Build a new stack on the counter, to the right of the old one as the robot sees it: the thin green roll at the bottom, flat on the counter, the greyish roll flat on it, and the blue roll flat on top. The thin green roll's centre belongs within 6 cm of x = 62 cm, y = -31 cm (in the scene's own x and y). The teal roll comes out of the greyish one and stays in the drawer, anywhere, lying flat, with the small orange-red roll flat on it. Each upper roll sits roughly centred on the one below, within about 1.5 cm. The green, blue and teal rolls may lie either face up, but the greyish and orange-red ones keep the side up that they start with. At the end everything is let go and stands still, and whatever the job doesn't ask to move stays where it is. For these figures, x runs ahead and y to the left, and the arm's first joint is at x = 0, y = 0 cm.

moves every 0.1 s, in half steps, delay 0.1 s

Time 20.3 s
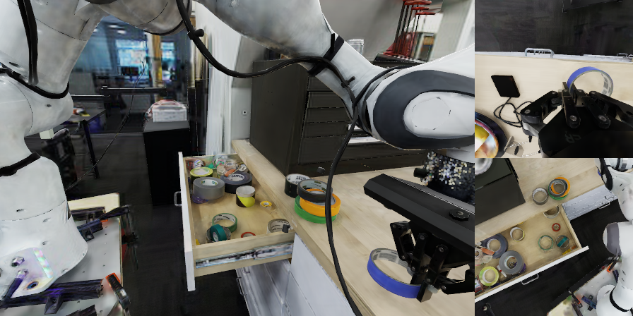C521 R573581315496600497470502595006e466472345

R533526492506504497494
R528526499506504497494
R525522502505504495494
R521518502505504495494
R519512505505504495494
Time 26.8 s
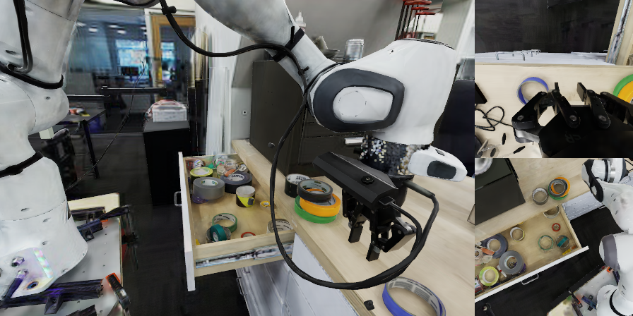C521 R561579340499600503472497596038e456459353

R437502570494504499500
R437504570494502499500
R440504572494502499500
R442504573494502499500
R444506573493502497500
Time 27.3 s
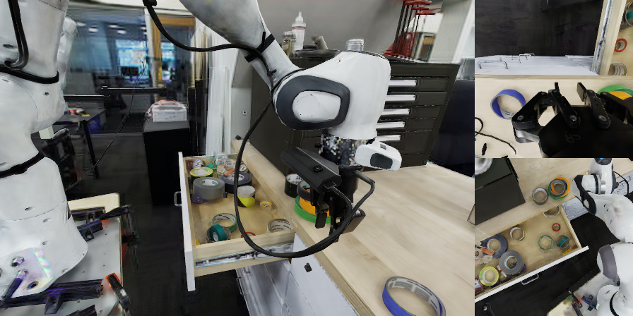C521 R548583355498600502473497596038e449453358

R444506575495502497500
R446506573495502497500
R446506573496502499500
R448508572495502497500
R452508574495502497500
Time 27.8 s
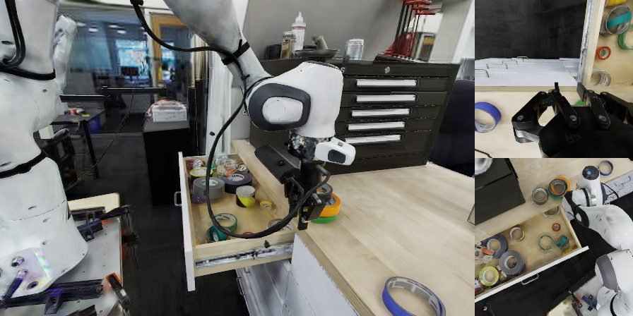C521 R536586370498600503473497596038e444449362

R452510574495502497500
R452510575495502497500
R454510575495502497500
R454512575495502497500
R456512575495502497500
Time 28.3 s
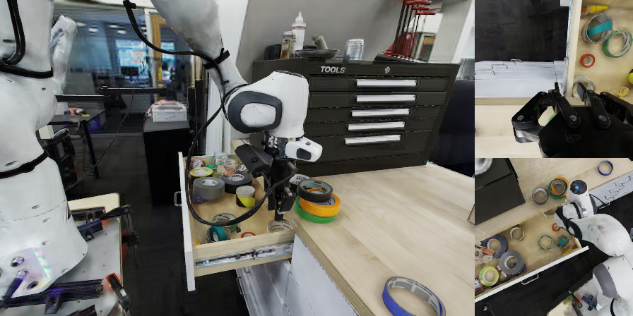C521 R525591384498600502473497596038e440448365

R456512575495502497500
R459514576
R459514578
R459516578
R459518578
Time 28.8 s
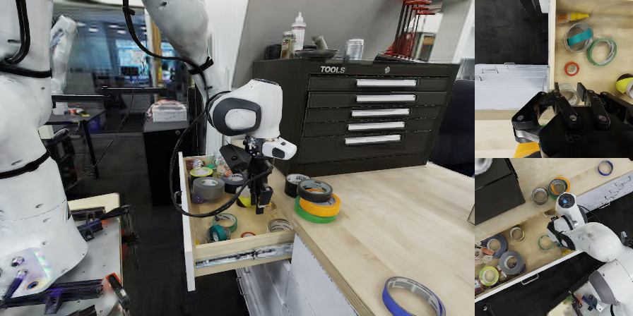C521 R514596398498600502473498596038e438447370

R459522578
R461524578
R463530580
R466534581
R468540581
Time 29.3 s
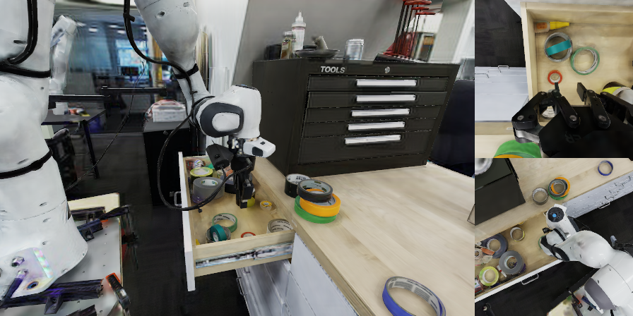C521 R503600411498600501473498596038e437448375

R468544581
R470548581
R470550583
R472556580
R475558578
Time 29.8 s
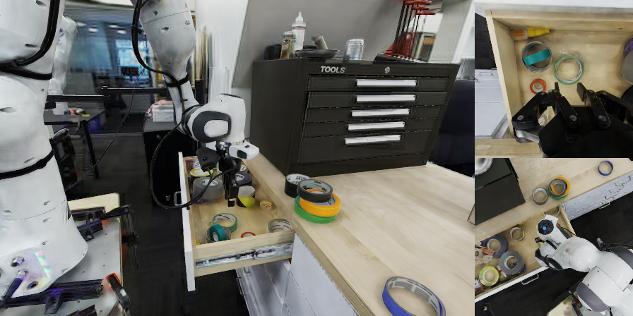C521 R494607423498600501473499596038e438451382

R489548563
R498550555
R507548550
R508546545
R510544545
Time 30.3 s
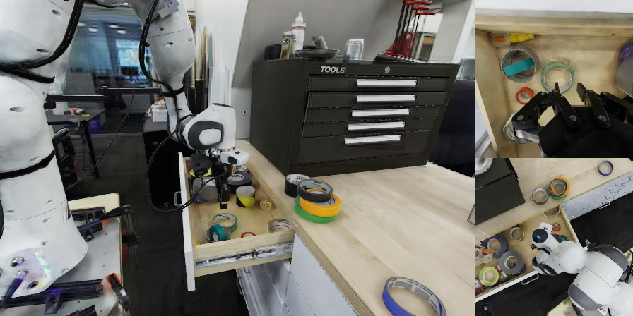C521 R489615429499600500473499596038e439456388

R511536541
R513534536
R516530532
R515530530
R515530528
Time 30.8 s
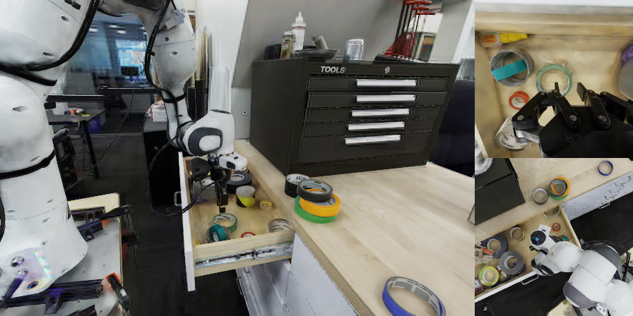C521 R488619431499600500473499596038e442459391

R515530528
R515528528
R515524530
R515518530
R515514528
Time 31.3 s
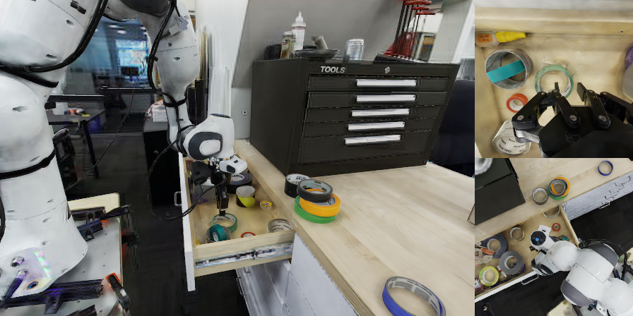C521 R488622431499600500473499596038e443461392

R515512528
R515510528
R512510524
R507508515
R501506508
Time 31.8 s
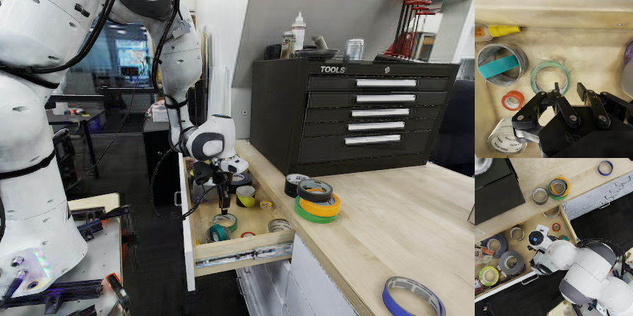C521 R490623434500600501474499596038e444463394

hold
R497498496
R497496494
R497494494
R497494496
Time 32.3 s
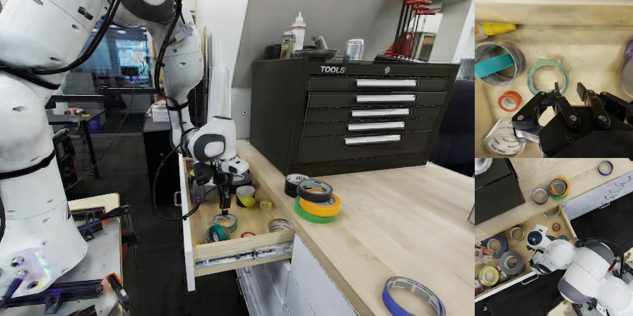C521 R490624435500600500474500597038e445464394

R499494496
R500494498
R500494498
R500494498
R500494498
R500496498
R498496498
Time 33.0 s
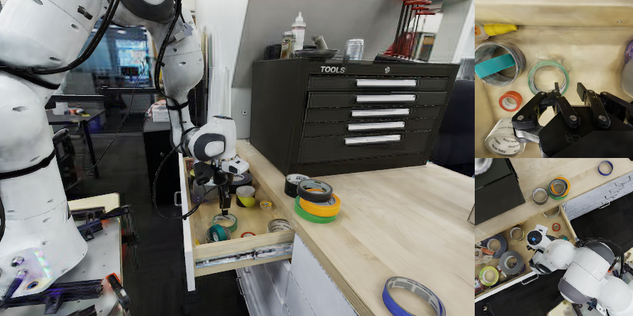C521 R490624435499600500474500597038e445464394

R498498498
R496500499
R497500496
R497500496
hold
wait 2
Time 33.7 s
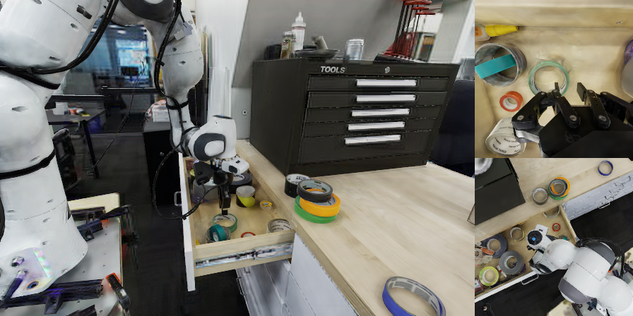C521 R490624434499600500474500597038e445463394

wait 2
R496500501
R490500502
R490508502
R492516501
R496528503
R501542504
R503550506
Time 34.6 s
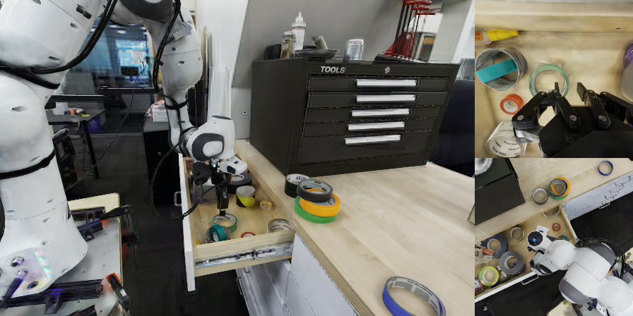C521 R488625433498600499474500596038e445464394

R505558507
R508550509
R510538512
R513528514
R515520514
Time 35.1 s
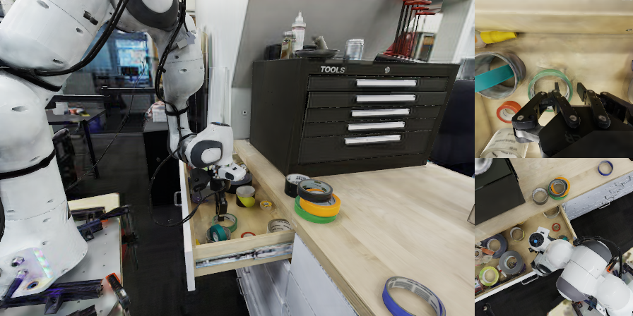C521 R487630433498600499474500596038e447467396

R515518514502502498462
R512518512502502498462
R510518510502502498465
R505516507500502498474
R503510504500502498483
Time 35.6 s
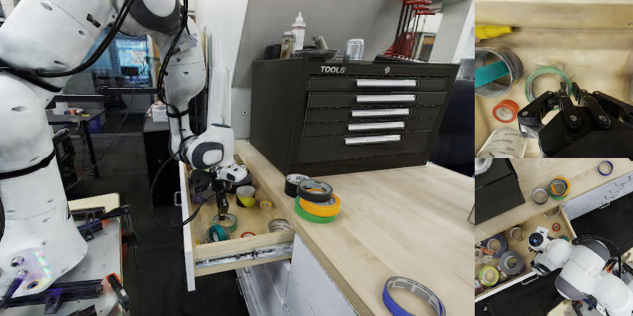C521 R488631434499600500474499596010e447468396

R500506502500502500490
R500506502500502500490
R498506502500500500490
R498506502
R498506502
R498506500
R498506500
R500476502
R502448502
R514406500
R524368496
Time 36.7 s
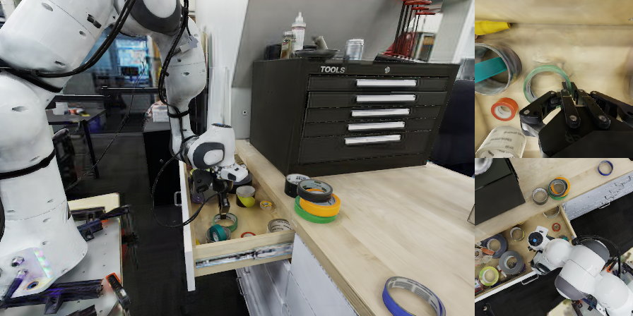C521 R490630435500600501474499596009e447467396

R538342487
R549332477
R557336467
R562346463
R566356458
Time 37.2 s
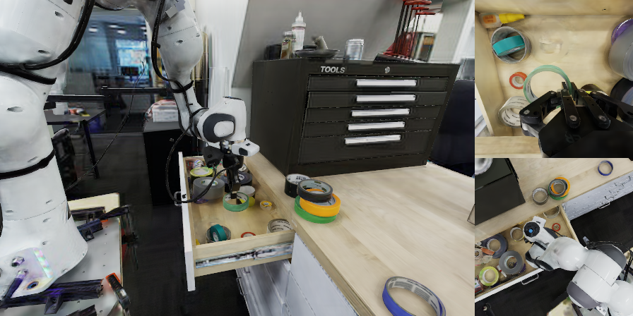C521 R502604435501600501475499597009e440455386

R570366457
R573372454
R577378454
R580384449
R582390447499498506491
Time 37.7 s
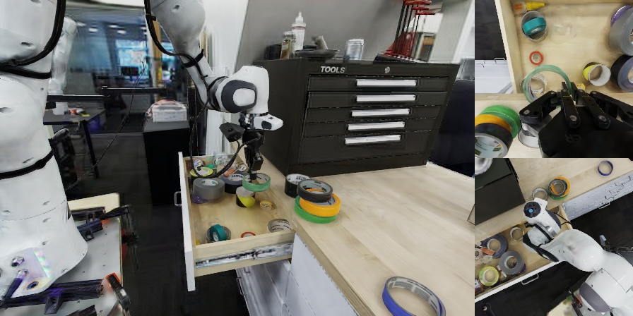C521 R519583428502600500475501597009e437449377

R585398440501498506491
R586404436501496506491
R576420436503496506491
R566434439503496508491
R556446447503496508491
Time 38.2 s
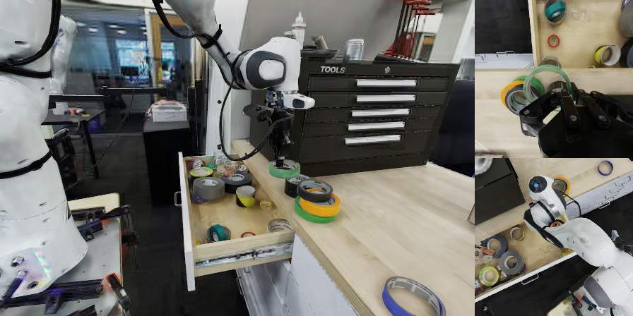C521 R537567416502600499476502597009e438448373

R553458446503496508491
R553468446503496508491
R555474442503496508491
R554480438503496508491
R553486434505496507491
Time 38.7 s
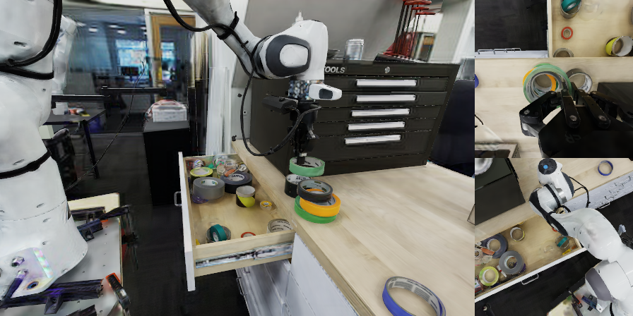C521 R549562404502600498476503597009e442450370

R551490432505496507491
R546498429505496505491
R542504428505494505491
R538510430505494505491
R534518431505496507491
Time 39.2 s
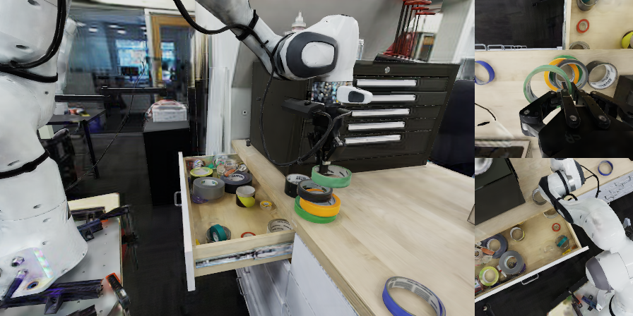C521 R559563388502600498476503597009e448454368

R531526432505496505491
R529530432505496505491
R525538435507496505491
R523546437507496503491
R524550439506496501491
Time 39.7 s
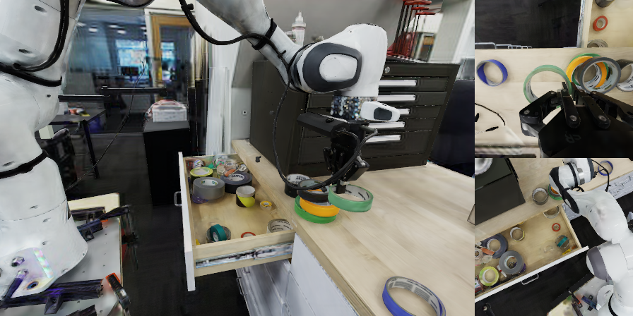C521 R565570374499600497476502597009e455459365

R519560446506494501491
R517562456506494501491
R512558467506496501491
R512548478506496499491
R508526490506496499491
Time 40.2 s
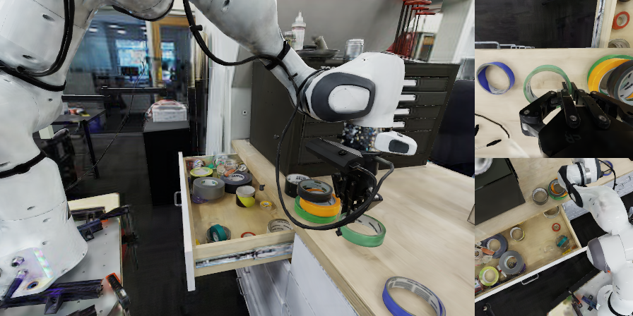C521 R567582364499600497476502597009e460464363

R506518497508496499491
R504514501508496499491
R503514504508496499491
R503514504506496499491
R501514504506496501491
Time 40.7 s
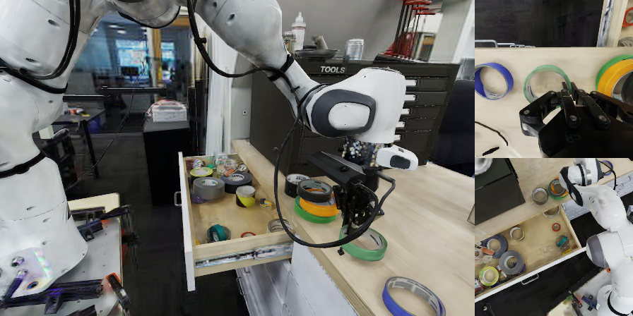C521 R568588362499600497475502597009e462467362

R501512504506498501491
R503510504506498499491
R503508504506498499491
R503504506508498499491
R501498506508498499491
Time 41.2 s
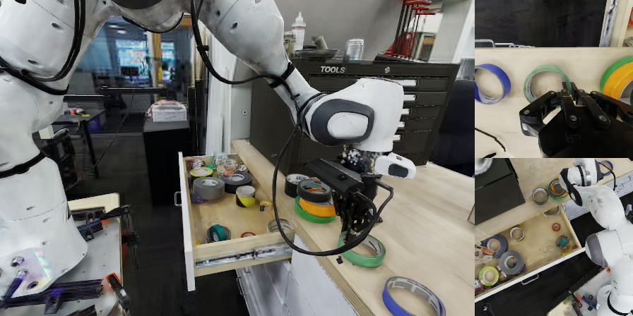C521 R568592362499600497475503597009e464469362

R501494506508496499491
R501494506506496499491
R501494506506496501491
R501494506506496501491
R499494506506498501491
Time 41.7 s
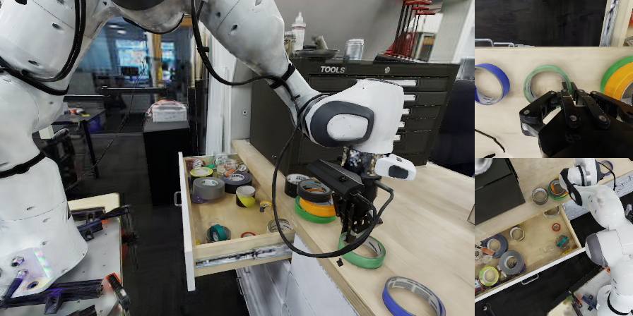C521 R568593362499600498475502597009e464469362

R499494504
R498494502
R496496503
R496496503
R494496501
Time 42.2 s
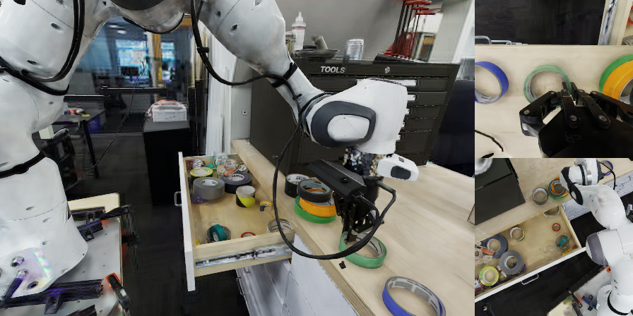C521 R569592362500600500474500597009e464469362

R494496501
R496496499
R496496499
R498496498
hold
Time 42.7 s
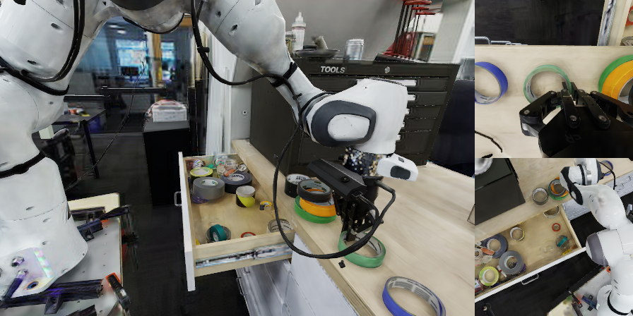C521 R568592363499600500474499597009e464469362

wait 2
R498500500
R498504500
R498504500
R498504500
R498504500500500500519
R498504500500500500519
R498504500500500500519
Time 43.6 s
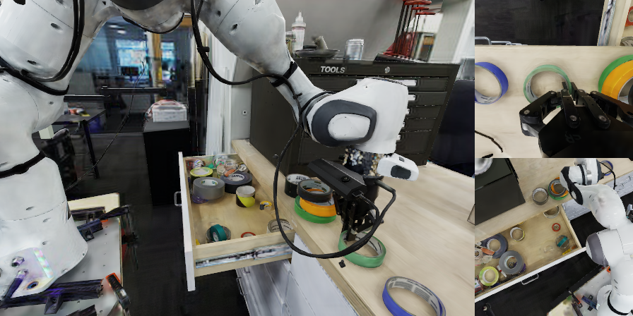C521 R568592362499600500474499597017e464469362

R498504500500500500511
R498504500
R498504500
hold
hold
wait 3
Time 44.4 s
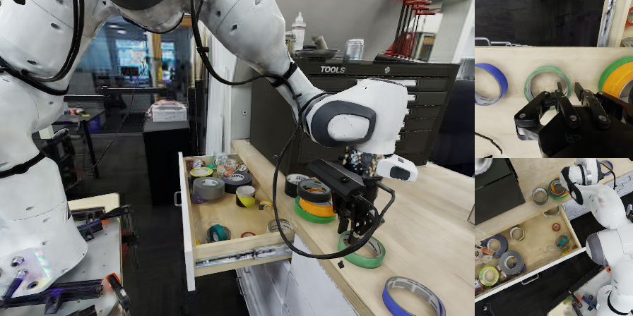C521 R568592362498600500474499597028e463468362

hold
R502470500500502498500
R500442500500504498500
R486418502500516498514
R466402504498526500514
R438410507498536502512
R415424511498542502500
R398444518496546503500
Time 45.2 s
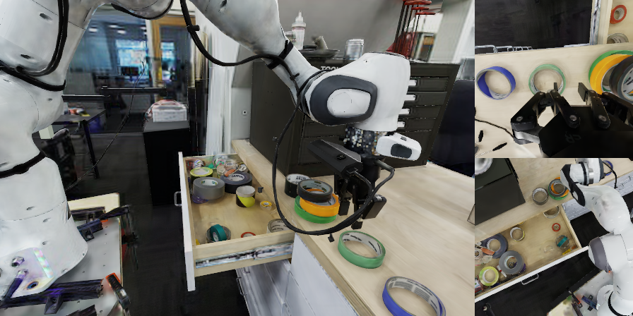C521 R565579364500600502487498599042e457461362

R388460520496548503500
R386474524496550501500
R388482524496550499500
R390490524496550499500
R394494523495552497500
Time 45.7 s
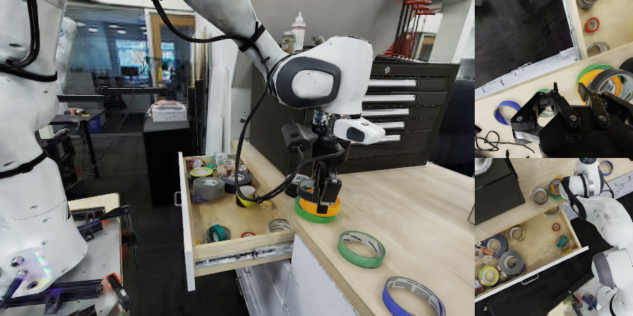C521 R548575369498600502513498599042e446451363

R396498522495552497500
R401500524495552497500
R403504525495550497500
R405508525495550495500
R409512526493550495500
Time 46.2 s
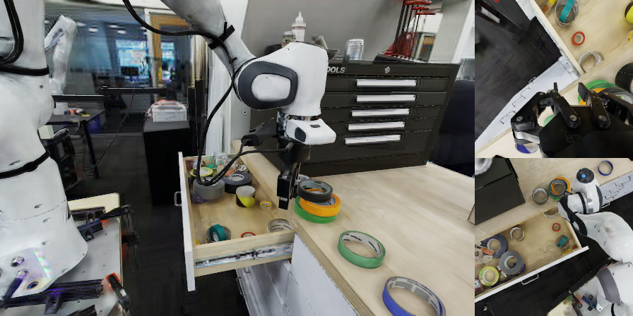C521 R529578377497600503546499589042e434444363

R412516528493548495500
R414518530495548497500
R418520533495546495500
R422524532495544495500
R425526536495542495500
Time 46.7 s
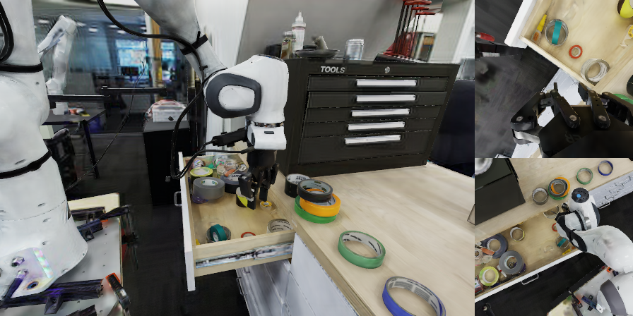C521 R514583383498600502568500574042e428441363

R427530537497534496500
R430534541497528496500
R434538542497518494500
R439542543499512494500
R443548545499506496500
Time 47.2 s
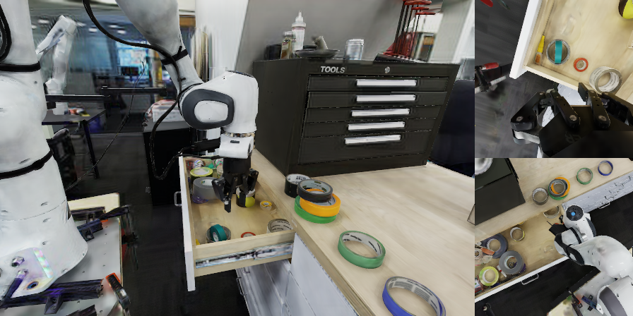C521 R498592391498600501580501560042e426441365

R447556544
R469542532
R477546530500506498500
R485546527499506496500
R487548529499506496500
